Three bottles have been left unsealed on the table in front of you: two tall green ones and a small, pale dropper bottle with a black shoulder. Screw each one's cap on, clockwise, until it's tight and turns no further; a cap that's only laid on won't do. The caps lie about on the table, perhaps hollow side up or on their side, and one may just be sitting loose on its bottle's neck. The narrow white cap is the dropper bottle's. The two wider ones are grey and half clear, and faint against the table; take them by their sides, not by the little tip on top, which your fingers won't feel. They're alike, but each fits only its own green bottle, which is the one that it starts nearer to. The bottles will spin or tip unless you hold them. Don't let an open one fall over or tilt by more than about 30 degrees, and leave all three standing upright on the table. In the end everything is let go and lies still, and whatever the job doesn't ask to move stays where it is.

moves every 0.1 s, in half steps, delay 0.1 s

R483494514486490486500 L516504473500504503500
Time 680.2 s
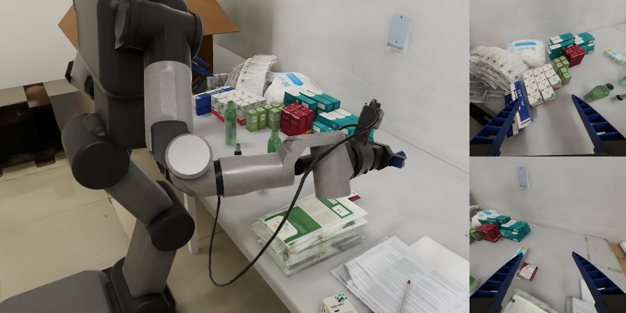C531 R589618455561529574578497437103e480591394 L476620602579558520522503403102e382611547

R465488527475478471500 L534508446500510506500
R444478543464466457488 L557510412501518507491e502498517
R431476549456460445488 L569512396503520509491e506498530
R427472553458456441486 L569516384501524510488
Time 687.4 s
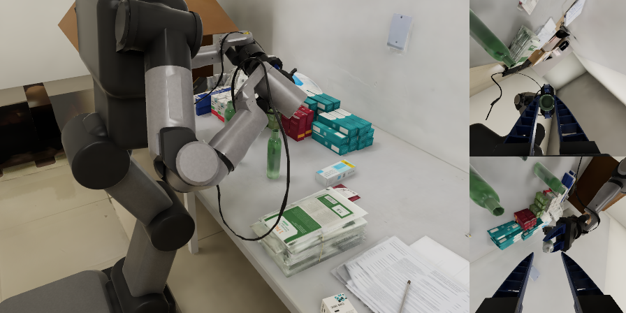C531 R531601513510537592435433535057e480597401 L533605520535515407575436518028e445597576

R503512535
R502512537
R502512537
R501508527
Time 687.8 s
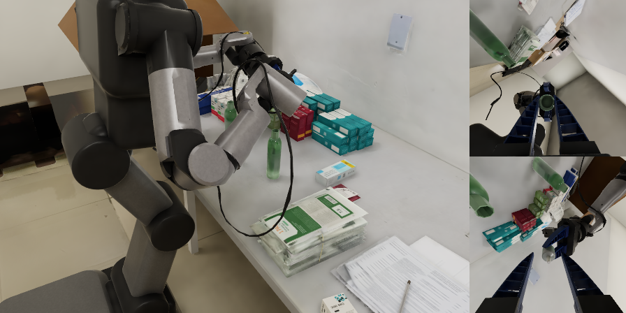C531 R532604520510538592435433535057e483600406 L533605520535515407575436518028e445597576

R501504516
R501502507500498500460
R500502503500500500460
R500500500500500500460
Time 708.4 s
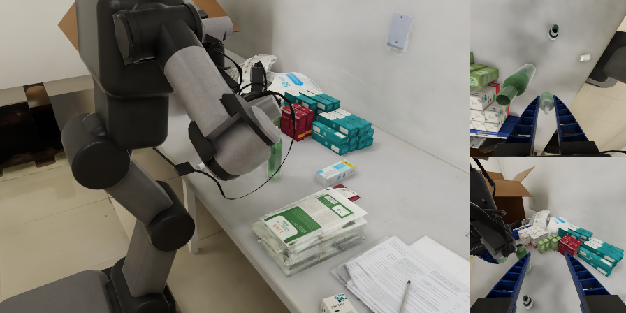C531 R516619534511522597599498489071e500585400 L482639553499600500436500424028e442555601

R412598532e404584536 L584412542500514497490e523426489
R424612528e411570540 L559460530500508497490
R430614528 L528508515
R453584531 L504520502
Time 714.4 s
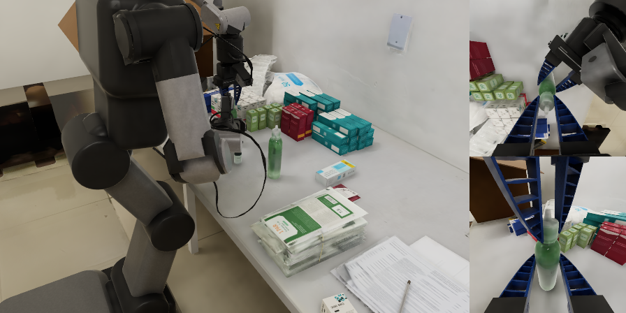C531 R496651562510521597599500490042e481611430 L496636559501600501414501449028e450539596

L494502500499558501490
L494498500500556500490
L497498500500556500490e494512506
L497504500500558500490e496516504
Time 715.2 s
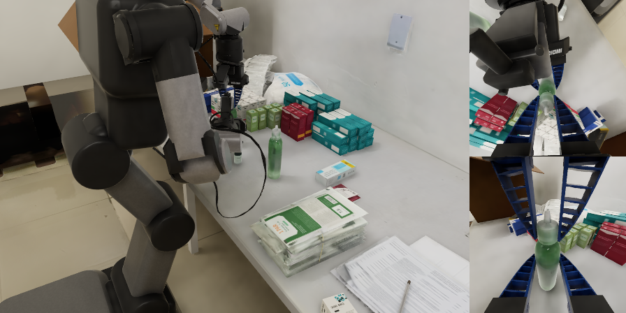C531 R496651562510521597599499490042e481611430 L496637559501600500403501523029e449541597

L500500500500516500490
L500500500500508500490
hold
hold
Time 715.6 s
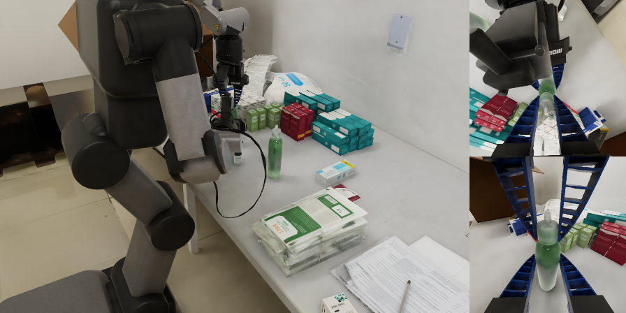C531 R496651562510521597599499490042e481611430 L496637559501600500404501527028e449541597

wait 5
L500504500500518500490
L500504500500536500490
L500500500500500500490
L500500500500500500490
L500500500500512500490
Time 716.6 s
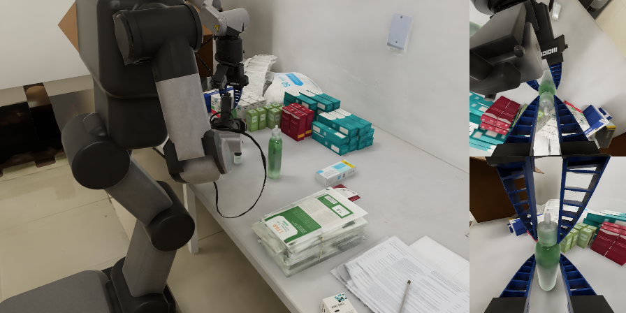C531 R496651562510521597599499490042e481611430 L496637559501600499407502536028e449541597

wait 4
L500504500
hold
hold
hold
L500508500500518500490
L500508500500536500490
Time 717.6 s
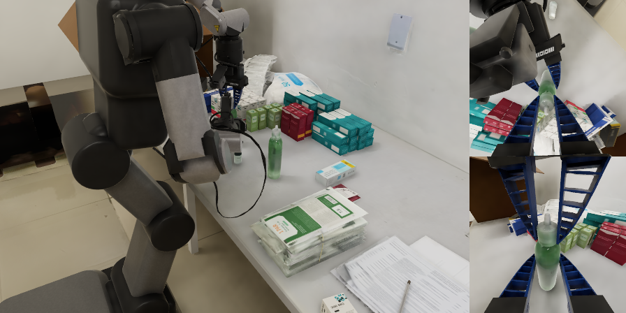C531 R496651562510521597599499490042e481611430 L496637559501600499409502542028e449541597

L500506500500542500490
L500500500500542500490
L500494500500542500490
L500494500500542500490
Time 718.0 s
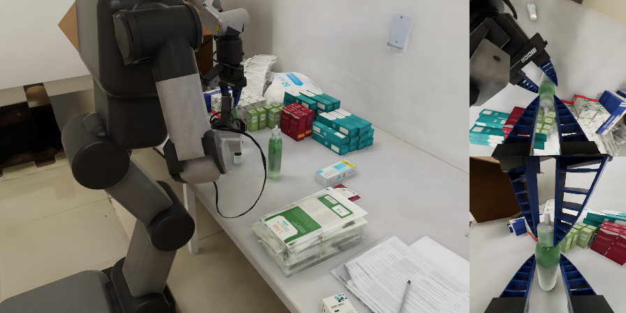C531 R496651562510521597599500490042e481611430 L496637559501600499426502568028e449541597

L500496500500542500490
L500500500501542499490
L500502500501542499490
L500504500500544500490e497514503
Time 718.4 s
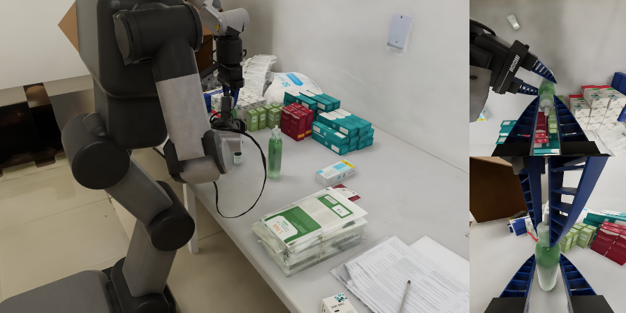C531 R496651562510521597599500490042e481611430 L496637559501600499451501587028e449542598

L500504500500542500490e496516504
L500502500500542500490
L500500500500500500490
L500500500500500500490
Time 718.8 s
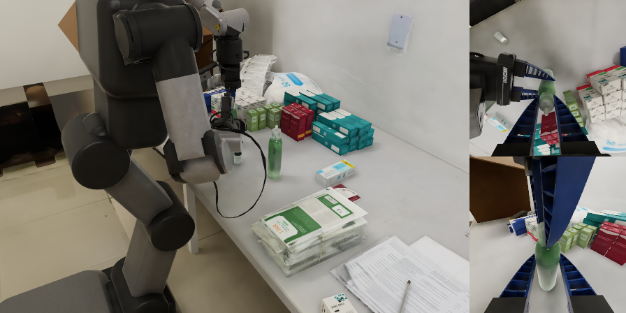C531 R496651562510521597599500490042e481611430 L497637559501600499475501597028e448543598

L500500500500512500490
L500500500500506500490
hold
hold
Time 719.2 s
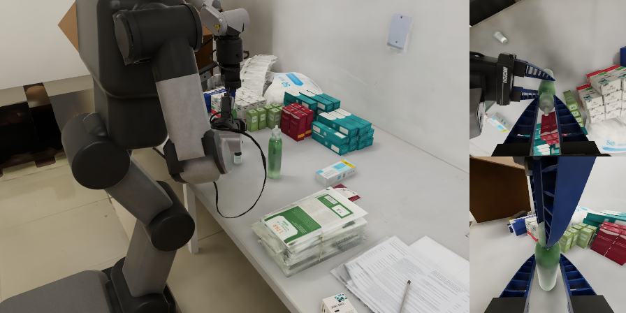C531 R496651562510521597599500490042e481611430 L497637559501600499478501597028e448543598

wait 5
L500500500500518500490
L500502500500536500490
L500500500500542500490
L500500500500500500490
L500500500500500500490
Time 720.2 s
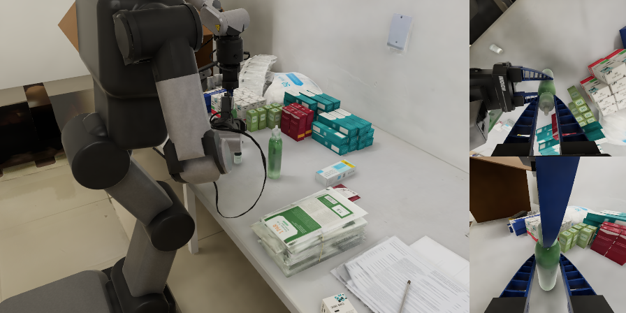C531 R496651562510521597599500490042e481611430 L497638559501600499497501600029e448543598

L500498500500512500490
hold
hold
hold
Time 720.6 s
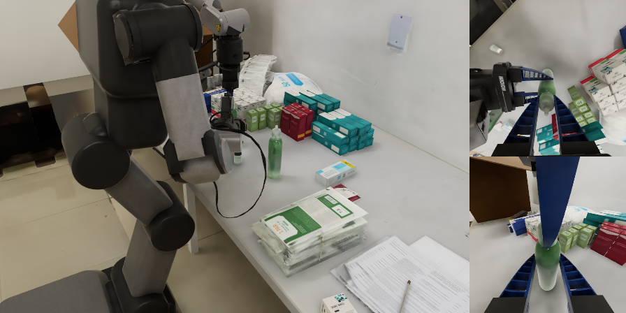C531 R496651562510521597599500490042e481611430 L497638559501600499499501600028e448543598

R500500500500500500523 L500498500500500500523
R500500500500500500523 L500498500500500500523
R500498500500500500520 L500498500500500500519
R500492503
R500494503
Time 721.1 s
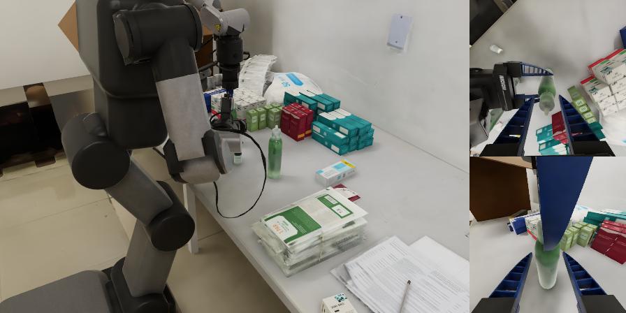C531 R496652562510522597599500490064e481611430 L497638559501600499499501600049e448543598

R501496501
hold
R496492470 L499472501
R492484439 L497444500
R487494432475488468500 L486440500480480497500
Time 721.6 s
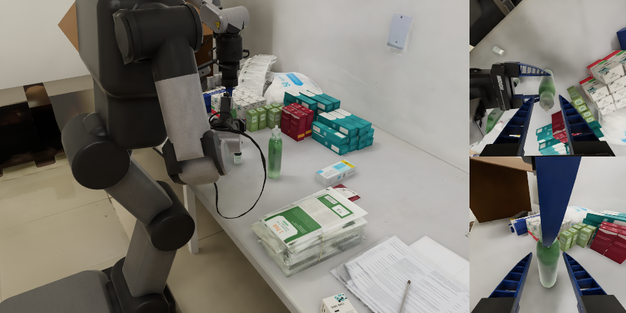C531 R495650558510521597600500490064e481610427 L496634560500600499499501600049e446542599

R483500444452476438500 L469454499460460496500
R477490458448462431500e529486481 L453476506450450503500
R473492463449454432500e535492505 L449488502448452506500
R474496461448448434494 L446496502445450511500
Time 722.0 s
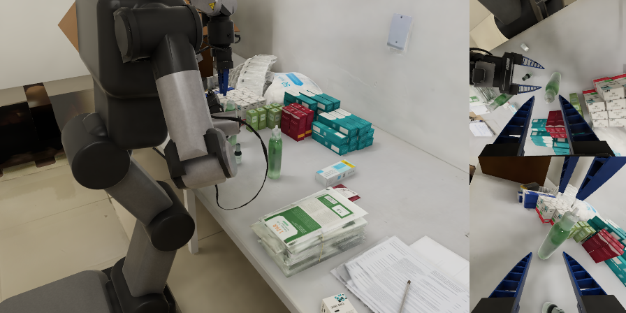C531 R492652546506549587590460516064e486606420 L489625559504596471473529592049e430539605

R473494463449442438494 L446500502444450517500
R471496467452434444493 L448504503444454523500
R471496467452428449500e594468590 L448506503444456526500
R474500467454424455500e588458601 L449510496443460530500e455546502
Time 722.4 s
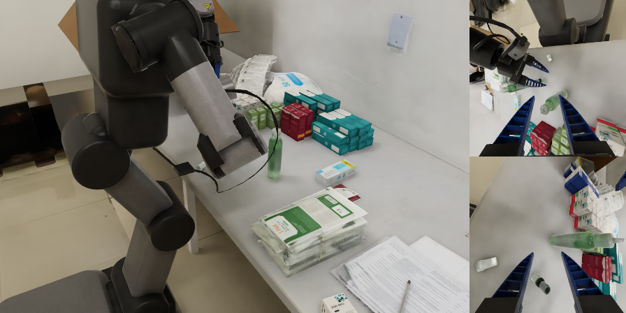C531 R486653537500578563550445567057e502602430 L479624558509577437442555560049e414543609

R472498471456420462500 L449514490443464533500e467556501
R480502467457416466495 L471520478461476523500
R479502470457414472495 L489526474483488514500
R482506467457414481500e545414617 L499514482491496505500
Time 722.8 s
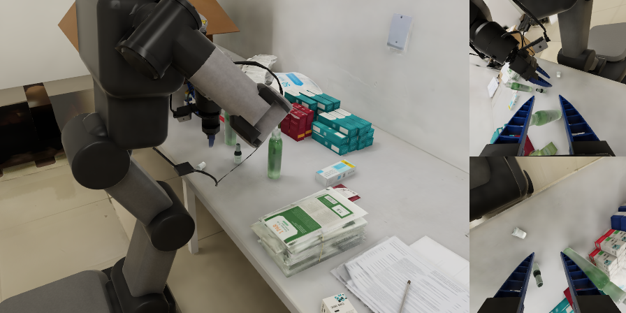C531 R479655529493595531487468594053e516592451 L472626555512555418423558528049e408551609

R481508468458412488500e533410615 L497508494
R492514472462410495500 L499504501
R487520471460410505500
R495528483473444504500
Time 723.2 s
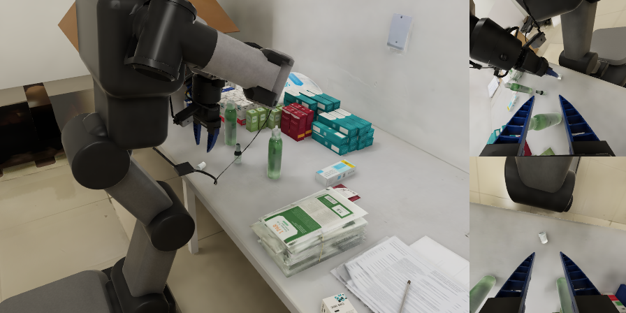C531 R474657521488599494428495569051e521578471 L472627553512553416422557525049e409553609

R499532493486474502500e489472544
R499520493493490501500e501474524
R511506500
R503500500
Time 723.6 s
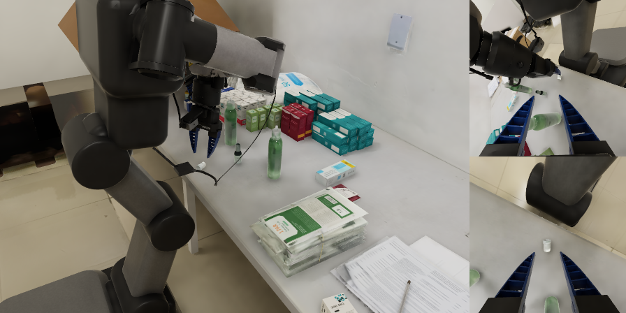C531 R473662519488598482416499554051e518574480 L472627553512553416422557525049e409553609

hold
hold
R500514497
R497526494
R493534490500504500500
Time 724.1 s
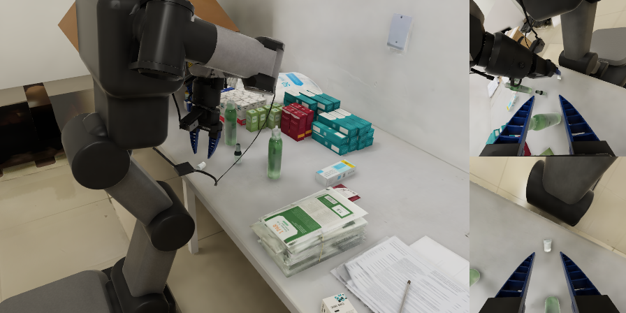C531 R473663519489598483416500554051e518574480 L471627553512553416422557525049e409553609

R493536490e500486511
R495536489e500480517
R506534492
R502526493
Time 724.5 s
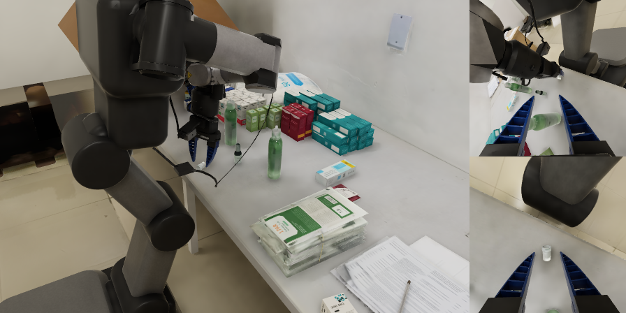C531 R472670517488598483417500555051e517574481 L471627553512553416422557525049e409553609

R496518496
R499508499499500501460e498494507
R499502499499500501460e501490507
R504500502500500500463
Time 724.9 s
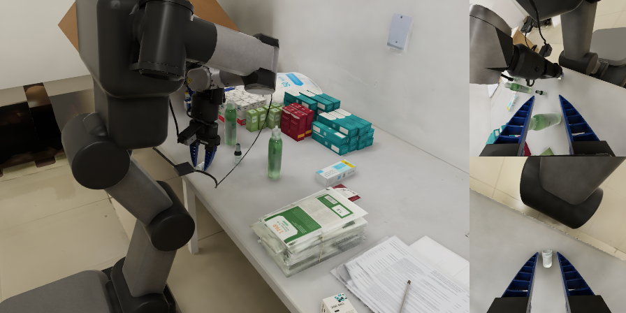C531 R471673517488598483417500556030e517574482 L471627553512553416422557525049e409553609

R500500500500500500481
R500500500500500500481
R501500499500500500481
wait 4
R499470501 L499502499
R500440503 L500502497
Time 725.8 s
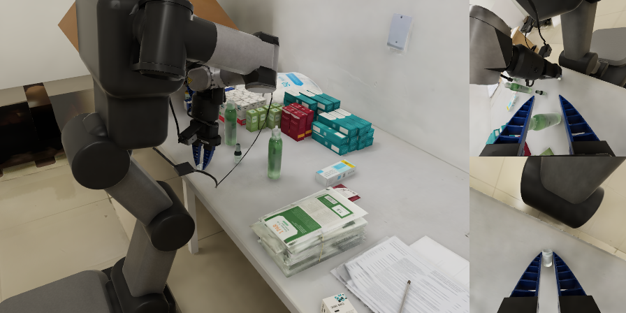C531 R472672516488598482417500555021e518573482 L471627553512553416422557525049e409553609

R501424527514476523490
R502422542523450544490
R510426557533446549490e541474447
R507432565538450549490e525494457
